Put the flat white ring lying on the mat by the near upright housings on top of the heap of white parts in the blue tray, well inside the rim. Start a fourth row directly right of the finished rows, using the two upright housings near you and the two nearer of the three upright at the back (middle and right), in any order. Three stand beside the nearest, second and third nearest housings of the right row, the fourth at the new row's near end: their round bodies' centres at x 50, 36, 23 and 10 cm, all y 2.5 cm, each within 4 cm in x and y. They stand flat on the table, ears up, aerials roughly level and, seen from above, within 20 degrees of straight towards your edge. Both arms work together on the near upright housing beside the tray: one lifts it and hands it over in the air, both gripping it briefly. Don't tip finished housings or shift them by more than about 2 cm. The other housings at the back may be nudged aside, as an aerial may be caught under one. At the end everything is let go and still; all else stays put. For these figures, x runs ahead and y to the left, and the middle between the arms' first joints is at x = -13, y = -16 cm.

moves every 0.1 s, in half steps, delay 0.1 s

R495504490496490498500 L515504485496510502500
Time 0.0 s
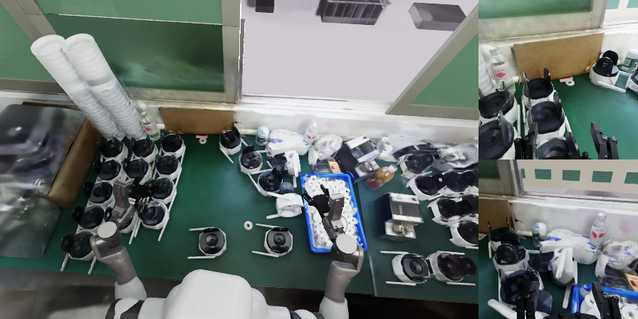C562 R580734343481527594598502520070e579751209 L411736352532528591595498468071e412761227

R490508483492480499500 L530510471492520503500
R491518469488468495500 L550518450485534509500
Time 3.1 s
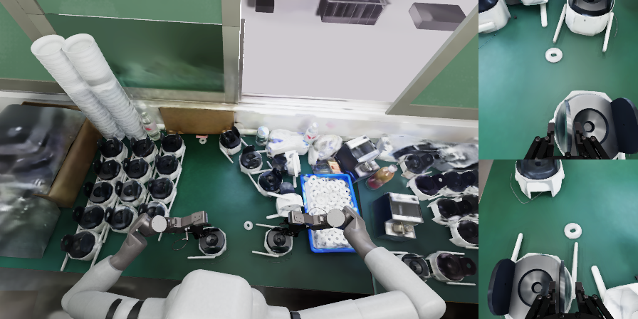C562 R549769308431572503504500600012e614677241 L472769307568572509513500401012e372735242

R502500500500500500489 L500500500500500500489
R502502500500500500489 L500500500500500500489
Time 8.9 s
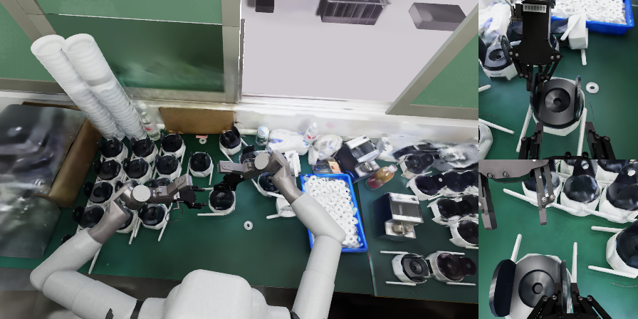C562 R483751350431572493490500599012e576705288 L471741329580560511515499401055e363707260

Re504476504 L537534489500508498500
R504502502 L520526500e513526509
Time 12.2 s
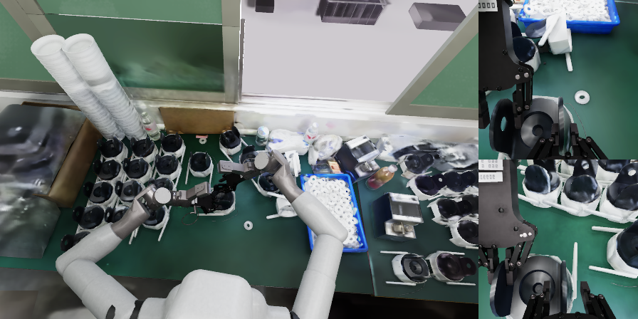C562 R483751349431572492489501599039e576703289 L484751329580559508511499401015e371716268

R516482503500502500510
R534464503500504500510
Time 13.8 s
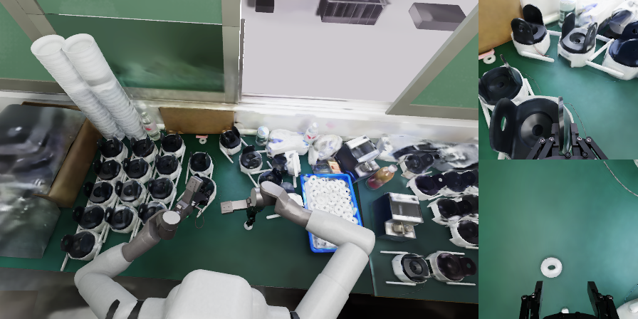C562 R514774320485599499490499600058e591692280 L468752346536559573590500456015e381739259

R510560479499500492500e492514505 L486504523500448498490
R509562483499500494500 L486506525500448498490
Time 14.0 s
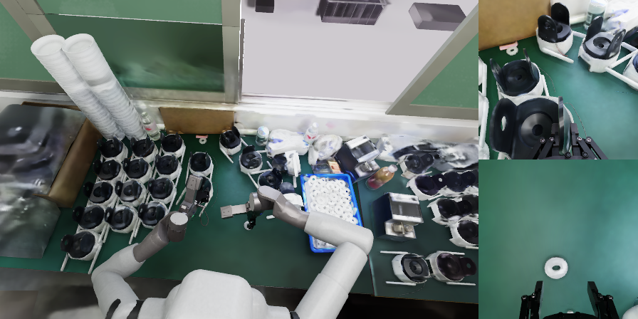C562 R515780319488599500490499600058e591694280 L465751349521558579597500474015e391746260

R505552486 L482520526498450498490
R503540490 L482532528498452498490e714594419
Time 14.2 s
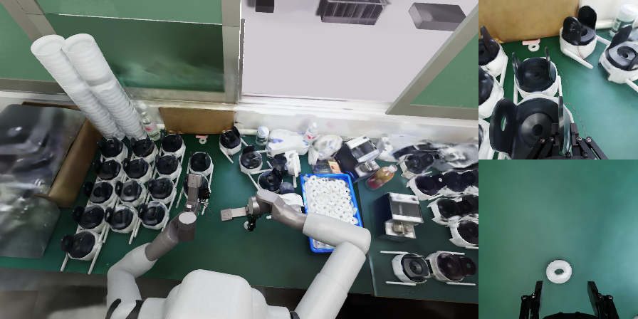C562 R515785317489599500490499600058e590696281 L463750354505555583600503492015e407754257

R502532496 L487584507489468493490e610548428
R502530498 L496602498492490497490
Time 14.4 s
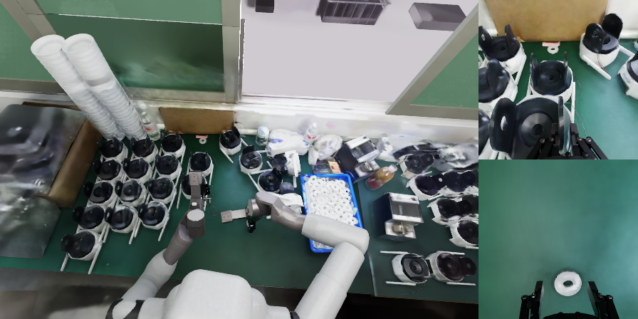C562 R515787317489599500490499600058e590697281 L462755355497557582600500503015e418760252

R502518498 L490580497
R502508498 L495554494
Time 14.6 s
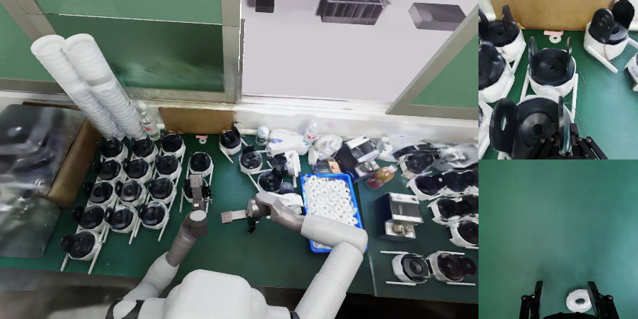C562 R516790317489599499490500600058e590698281 L461765355496559581600499506015e418760249

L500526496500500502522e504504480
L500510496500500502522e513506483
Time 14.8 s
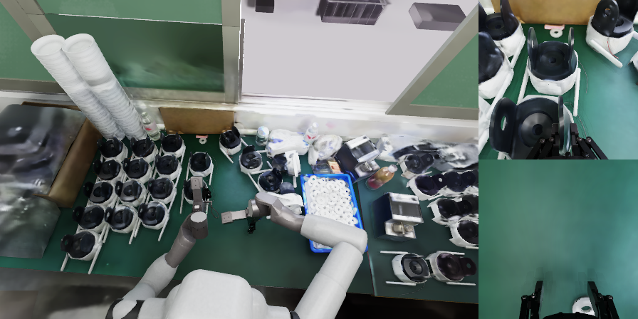C562 R516790317489599499490500600058e590698281 L461768355495558581600500506017e418761247

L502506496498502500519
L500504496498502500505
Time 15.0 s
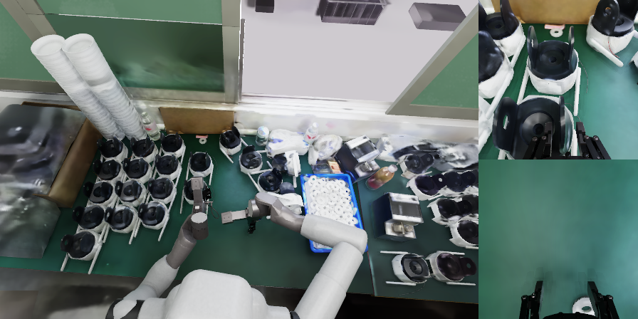C562 R516790317489599499490500600058e590698281 L461768355496558581600499506035e418761246

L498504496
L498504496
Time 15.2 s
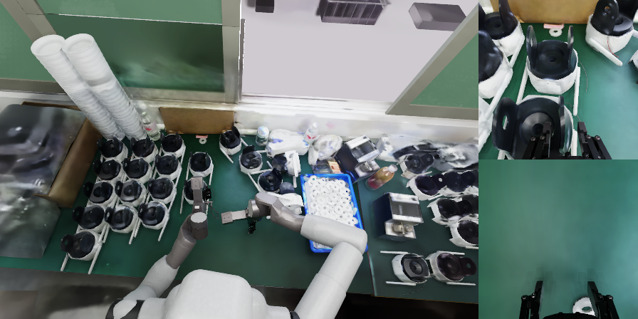C562 R516790317489599499490500600058e590698281 L461768355496559581600499506035e418761246

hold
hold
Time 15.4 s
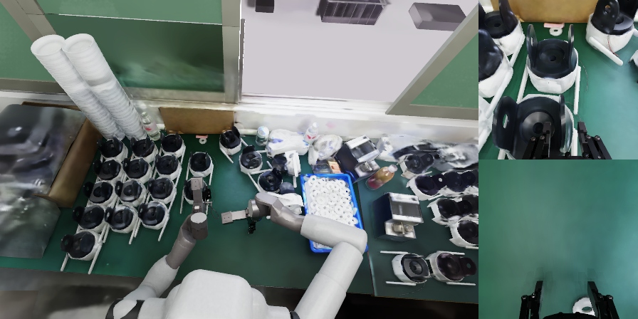C562 R516790317489599499490500600058e590698281 L461768355496559581600499506035e418761246

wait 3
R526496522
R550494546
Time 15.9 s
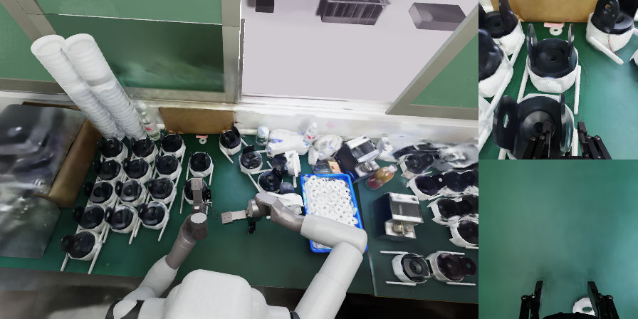C562 R517790318489599498489501599058e590698280 L461769355496559581600499506035e418761246

R561496557
R557502551
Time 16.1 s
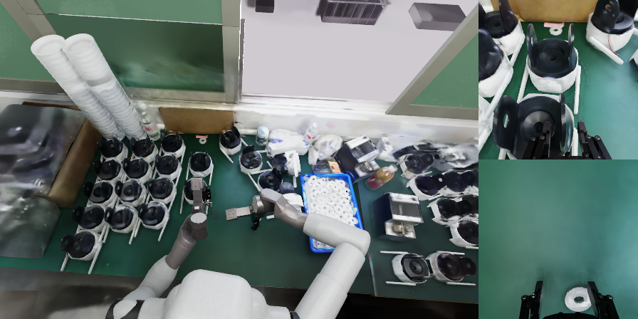C562 R521790322489599499489500599058e591697280 L461769355496559581600499506035e418761246

R532502527
R513498511
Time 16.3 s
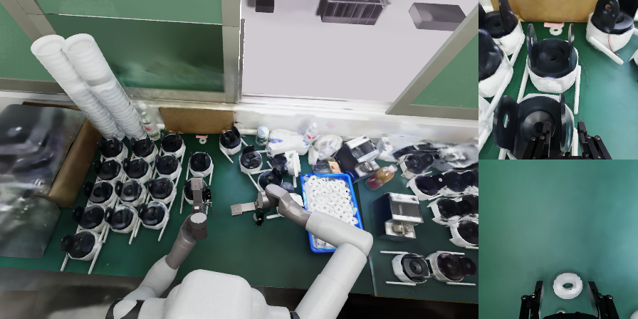C562 R527791327489599499490500600058e592696279 L461769355496559581600499506035e418761246

hold
hold
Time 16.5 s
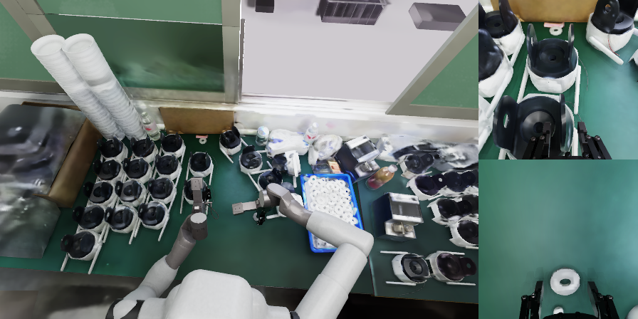C562 R527790327489599499490500600058e592696279 L461769355496559581600499506035e418761246

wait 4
R500506500
R498512500
R498512500
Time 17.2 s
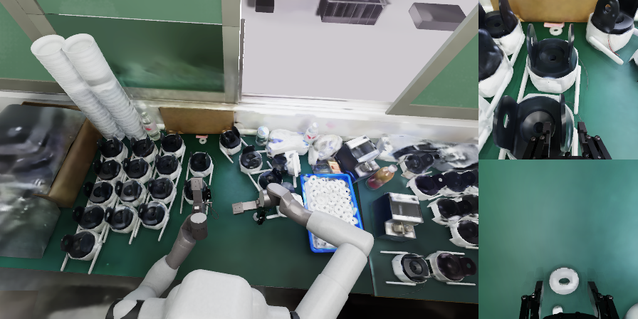C562 R527791327489599499490500600058e592696279 L461769355496559581600499506035e418761246

R498514498
R500516498
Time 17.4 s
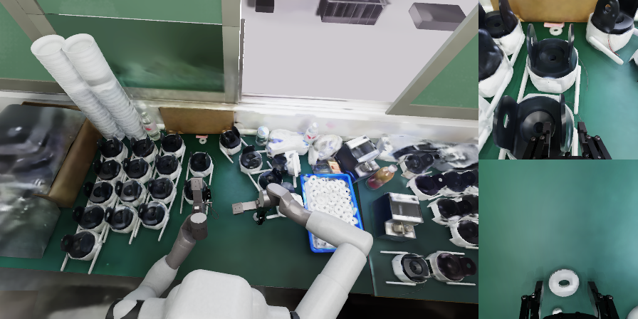C562 R527792327489599499490500600058e592697279 L461769355496559581600499506035e418761246

R500516496
R500516498
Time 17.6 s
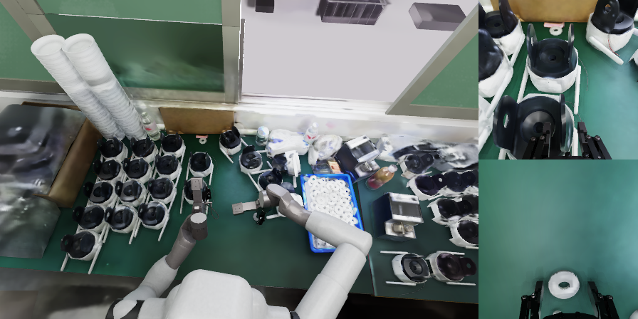C562 R527793327489599499490500600058e591697279 L461769355496559581600499506035e418761246

R500516500
R500514498
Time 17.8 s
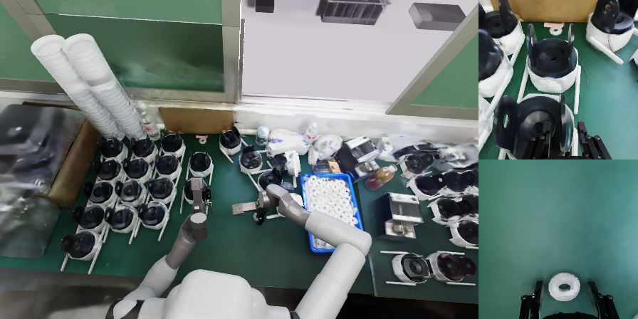C562 R527794327489599499490500600058e591698279 L461769355496559581600499506035e418761246

R500500500
hold
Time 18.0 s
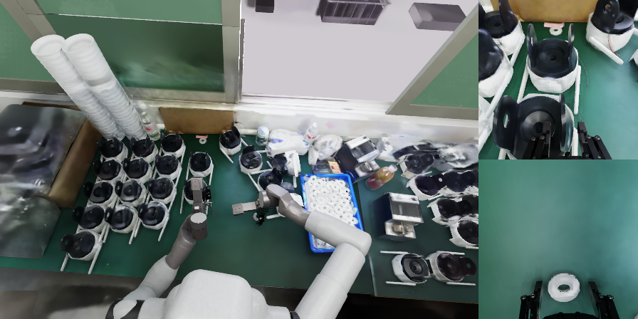C562 R527794327489599499490500600059e591698280 L461769355496559581600499506035e418761246

R500500500
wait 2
R500500500500500500460 L501472492500508500515
R500500500500500500460 L503446484500516500515
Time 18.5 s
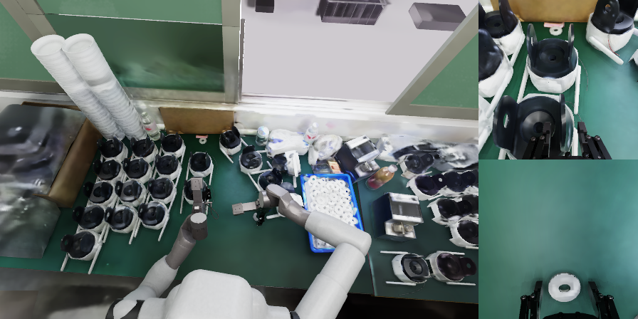C562 R527794327489599499490500600048e591698280 L461767354498560580600500503040e418761246

R500500502500500500460 L506438526496534500515
R500500500500500500460 L514448569492548501508
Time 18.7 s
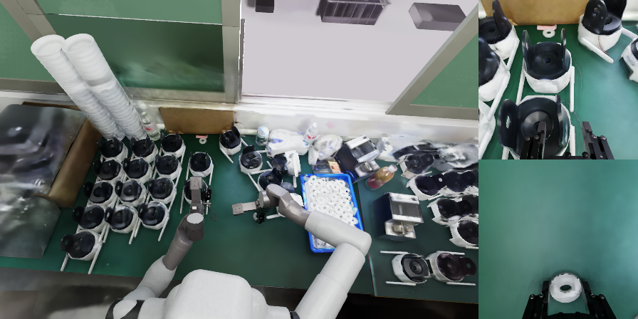C562 R527794327489599499490500600041e591698280 L464763354509562578599499489051e415759250

R500500500500500500460 L536454589494548505505
R500500500500500500460 L568468584496550504500
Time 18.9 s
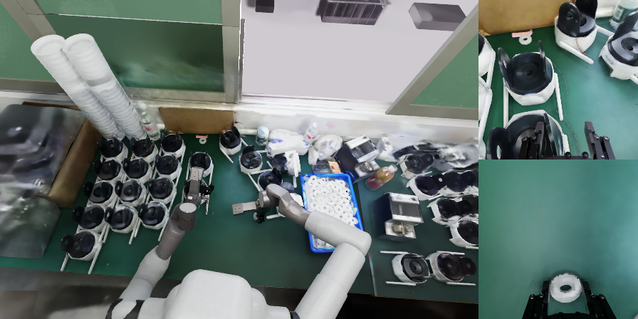C562 R527794327489599499490500600041e591698280 L467758362523564573596499472055e411755260

R500468500 L598478570496554504500e443400631
R500436500 L598482564497552508500e455382628
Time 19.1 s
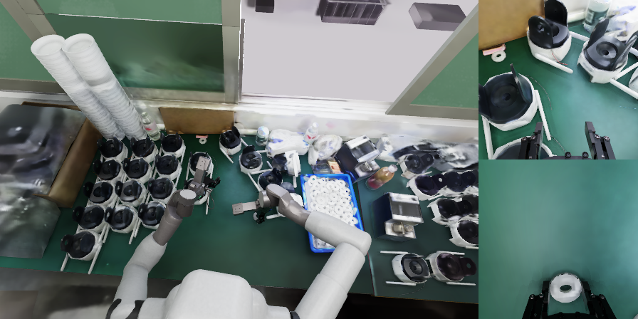C562 R527792327490599498490501600041e592696279 L478757368538566565588497452055e406746272

R498426504 L597484558499552508500
R499432506 L589484557501552508500
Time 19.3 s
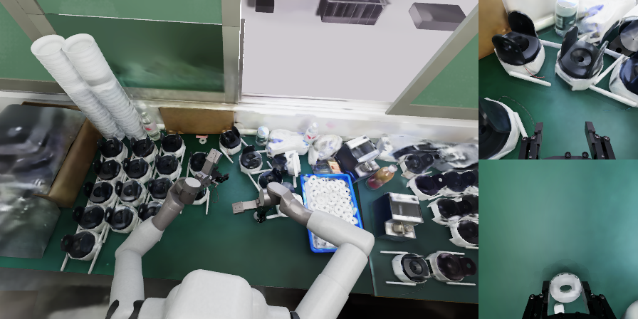C562 R527785327490599498490501600041e592693279 L490756373549567555576497436055e403735284

R498462504 L579486553501552508500
R498484504 L573486552501554508500
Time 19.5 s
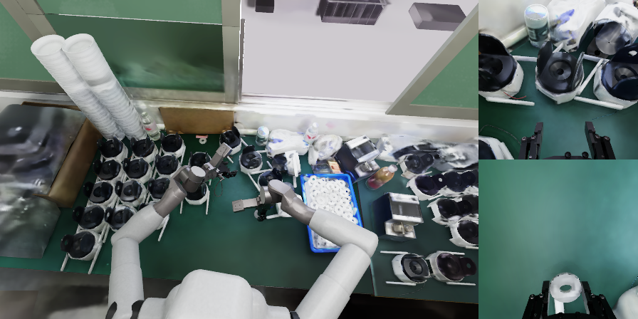C562 R527781328489599499490500600041e593692278 L500755377559568544562497421055e404723292

L573506554503548508500
L577524556503542506500
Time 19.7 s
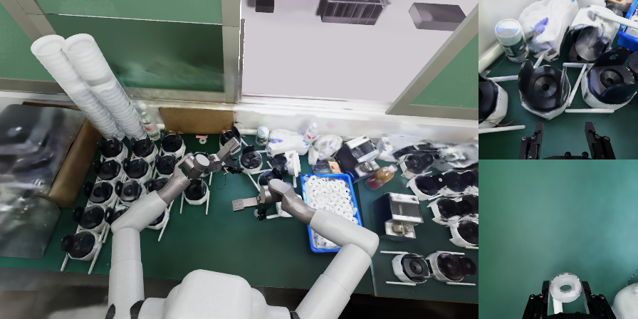C562 R527780328489599499490500600041e593691278 L508754382565568532546498411055e412713299

L555538537501524506500
L528538528502506504500
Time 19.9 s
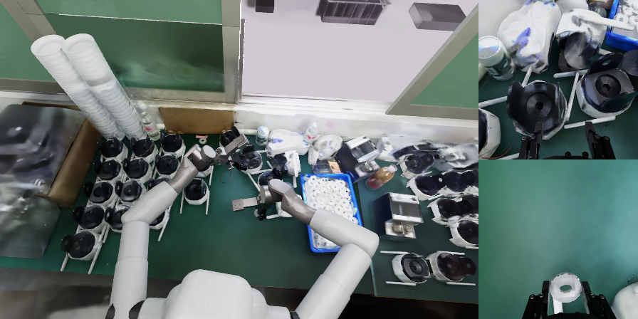C562 R527780327489599499490500600041e593691278 L515758385567570525536499407055e421709302

L511524513
Re498488502 L504512502
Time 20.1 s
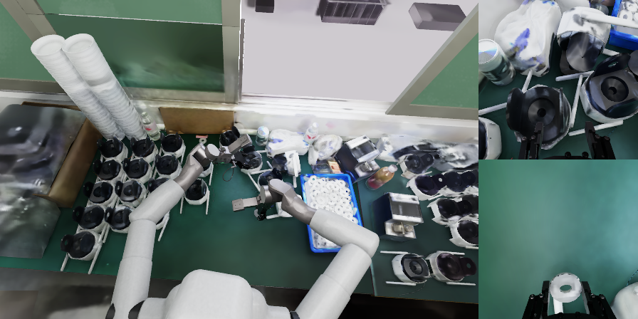C562 R527780327489599499490500600041e593691278 L516761387567569525535499406055e424709303

Re498488502
hold
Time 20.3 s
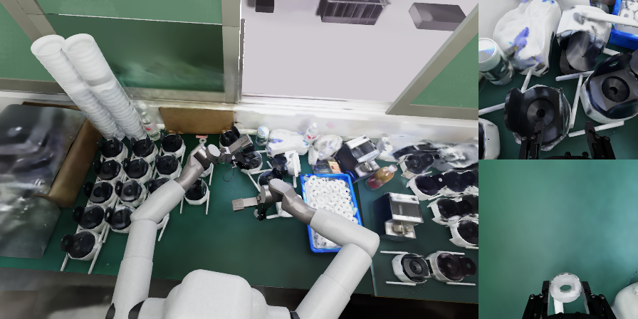C562 R527780327489599499491500600041e593690278 L516761386567570525535499407055e425709303

hold
hold
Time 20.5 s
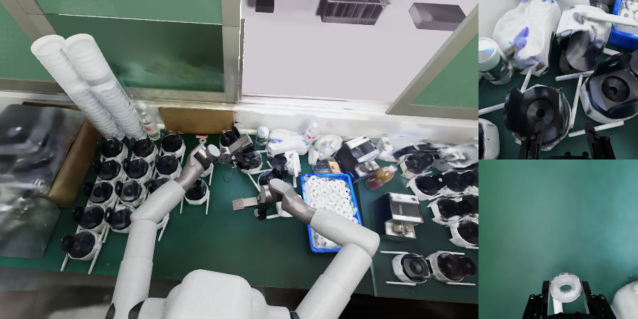C562 R527780328489599499490500600041e593690279 L516761387567570525535499407056e425709303

hold
hold
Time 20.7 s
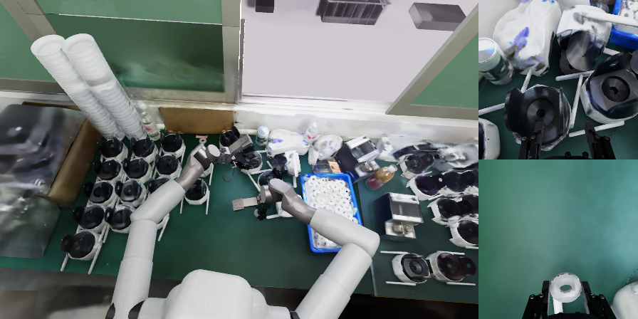C562 R527780327489599499490500600041e593690279 L516761387567570525535499407056e425709303

hold
hold
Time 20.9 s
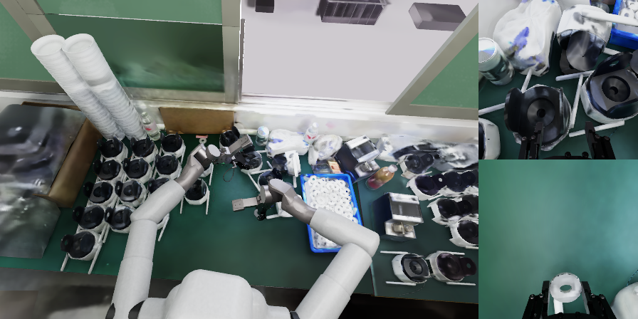C562 R527780327489599499490500600041e593690279 L516761387567570525535500406056e425709303

hold
R518484500500504500490 L510512503500500500490
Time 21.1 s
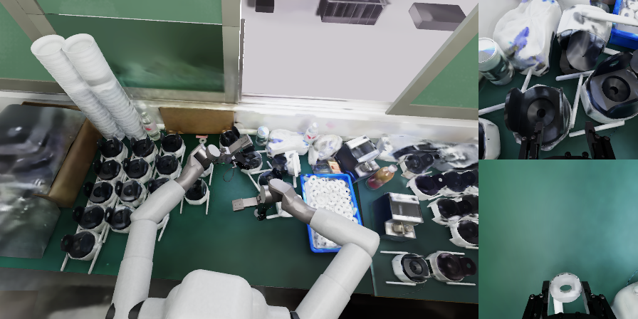C562 R527780327489599499490500600041e593689278 L516761387567570525535500406056e425709303

R538468499500508502490 L521524506500500502490
R572440502500518502490 L525532508498500502487
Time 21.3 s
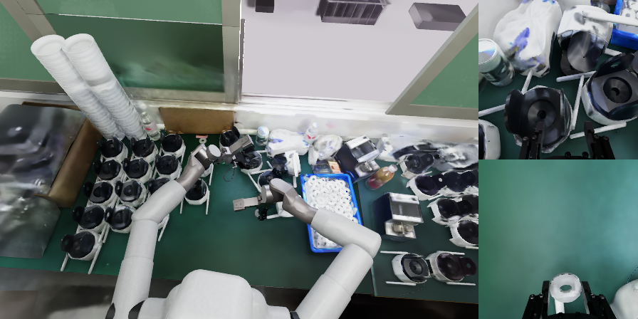C562 R530777327489599499493500600041e596688276 L518763387567570526535500406048e428709303

R592420500500524502490 L525530508498500500492
R605412505502526504490 L521526508500500500493
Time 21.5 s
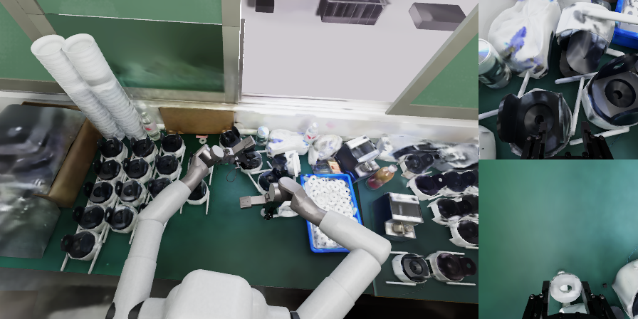C562 R536772326488599499498501600041e599686272 L520766388567570525535500406043e432709303

R607414505502526504490 L517522507
R621440504504532504490 L508512503500500500460
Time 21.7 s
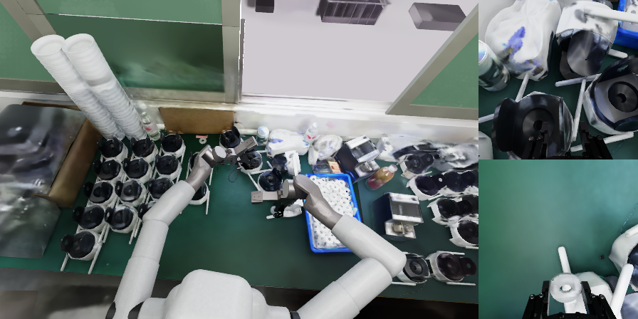C562 R550762326487599500509501600041e606683262 L523768389567570525535500406039e437709302

R629464505505536506490 L502504502498500500462
R633504501501538506490e534506427 L498500502498500500475
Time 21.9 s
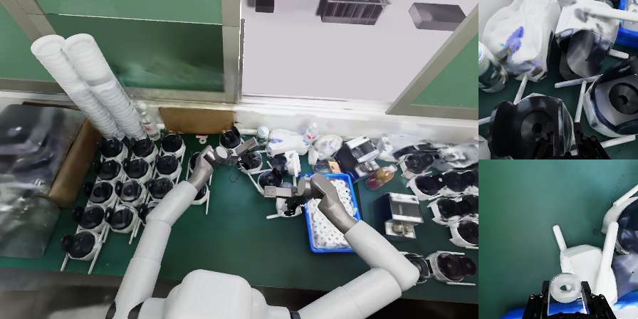C562 R562758327485599503521500598041e610683255 L523769389567570525535500406012e439709302

R631532503503540506490e525514438 L498500502500498500489
R632540499502540504490 L498500500500500500489
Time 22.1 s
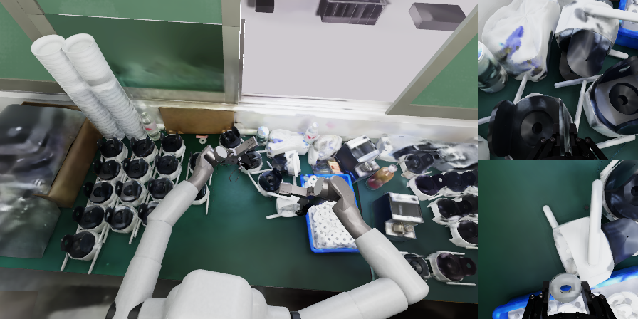C562 R575760327484598506534499594041e613684248 L523769389567570525535500406012e439709302

R634534496500540504490 L500500500500500500489
R634532494500538504490 L500504500
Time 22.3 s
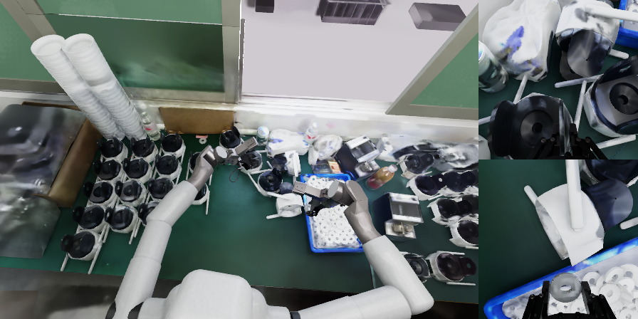C562 R588763328483598509546499589041e614686243 L523769389567570525535500406012e439709302

R632530495500536504490 L500508500
R604548495500528502490 L502508502500490500490
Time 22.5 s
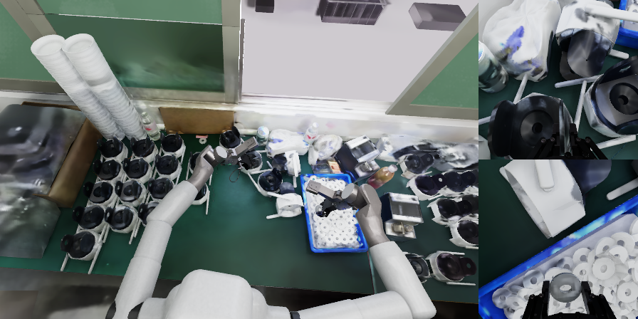C562 R601766327483598512556500583041e615687240 L523769389567570525535500406012e439710302

R578566497498518500490 L504508502500482500490
R543564492496508500490 L506508501500474500490
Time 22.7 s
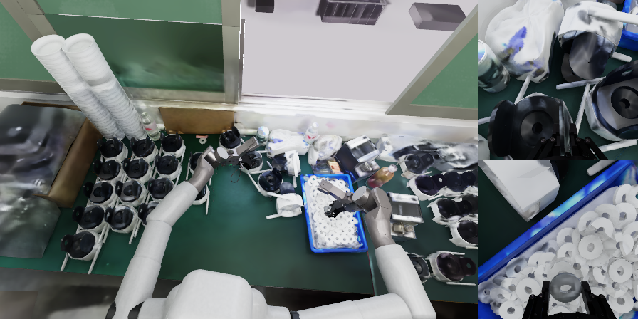C562 R609772328483598514562499579041e615688240 L524769390566569529541500409012e437711302

R524552494 L506508501500468500490
R508528495498502500516 L506508501498466502490
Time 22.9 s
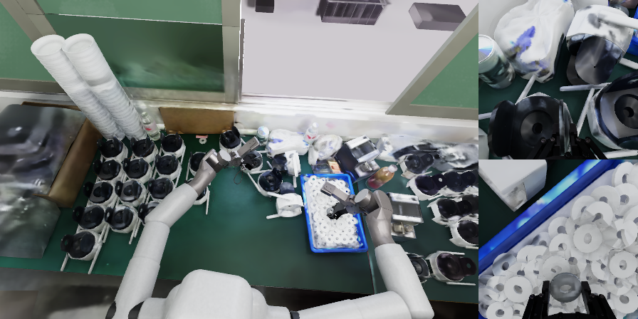C562 R611777328484598514563500578041e615689241 L525769390562569537551500414012e436714301

R504512496498500500516 L506508503498468500490
R502502498500500500514 L508508503500468500490
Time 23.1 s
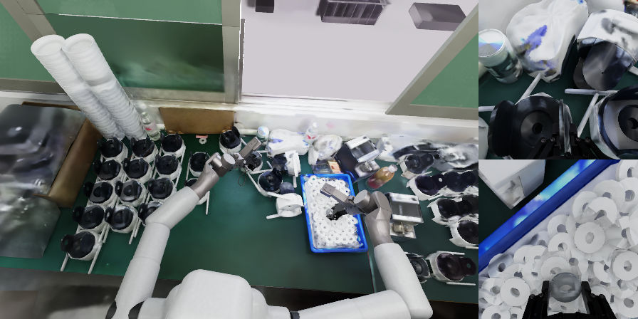C562 R611778327484598513563500578052e615689242 L526769391557569544561500421012e437717300

L506508503498466500490
R502502498 L506508503498466500490
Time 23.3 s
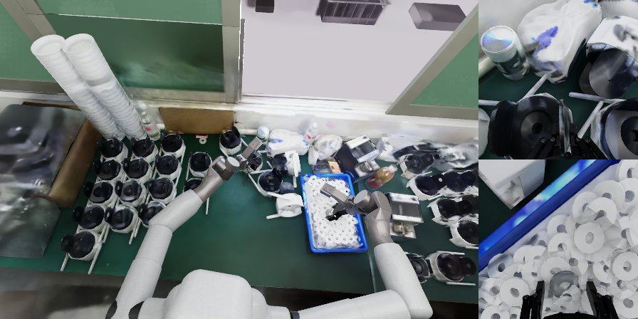C562 R611778327484598513563500578056e615689242 L527769391553569549568500427012e438719299

L506508505498466500490
L506508503498474500490
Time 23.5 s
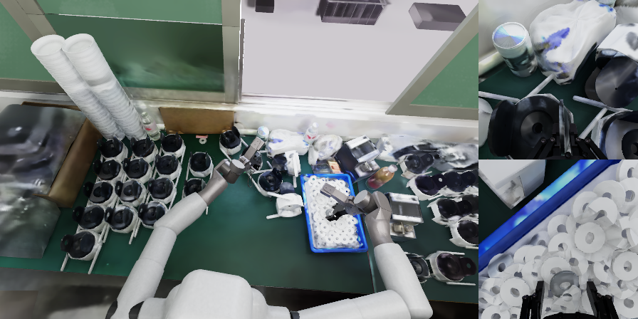C562 R611778327484598513563500578056e615689241 L528769392544569557579500438012e443721297

L502508502498482500490
L494486495498490500490
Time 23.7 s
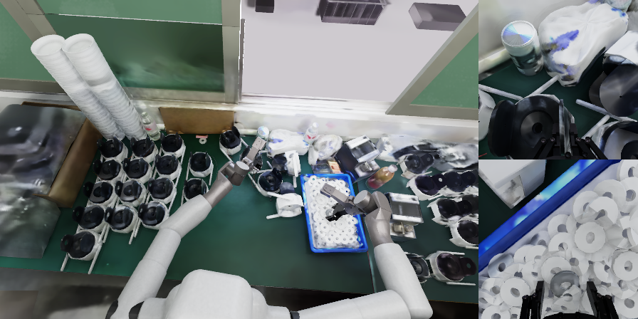C562 R611778327484598513563500578056e615689241 L529769393541569560582500443012e446722296

L489462489e477494510
L476434480e451496512
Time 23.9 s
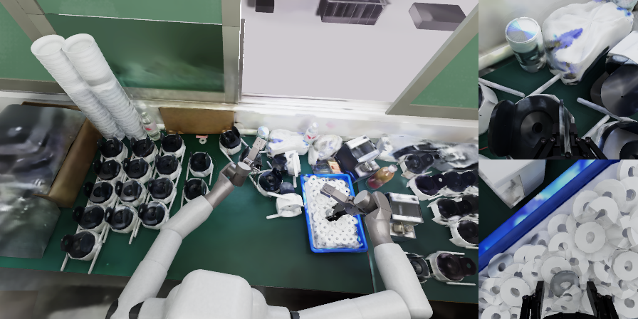C562 R611778327484598513563500578056e615689241 L528767391539571559584499445012e444722296

L464414475
L468430475
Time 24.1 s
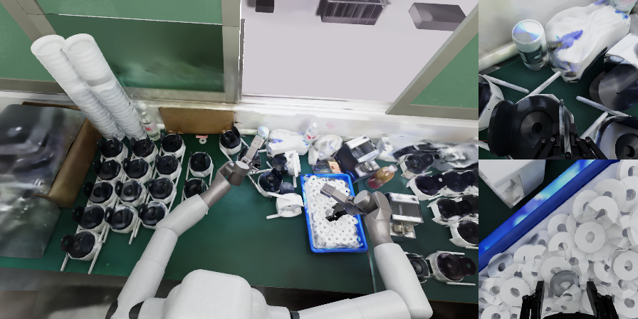C562 R611778327484598513563500578056e615689241 L525761389538571559584500445012e441722297

L474454474
L485480485e472500502
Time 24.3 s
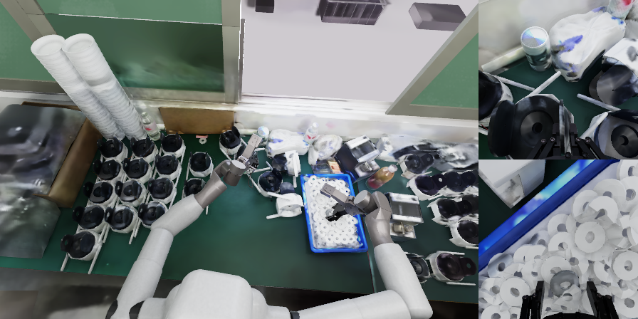C562 R611778327484598513563500578056e615689241 L521755386539570560583501445012e436724297

L496492496e482492506
L496494504
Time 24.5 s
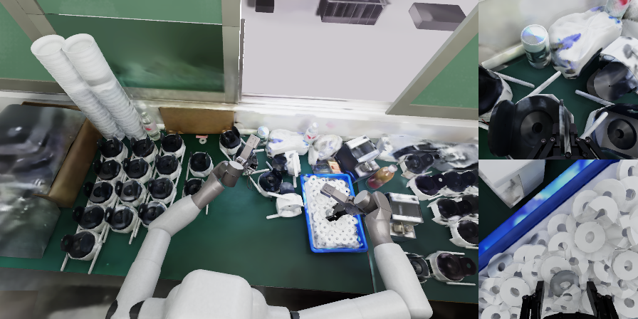C562 R611778327484598513563500578056e615689241 L520754385539570559583500445012e434724297

L500492502
L500494502
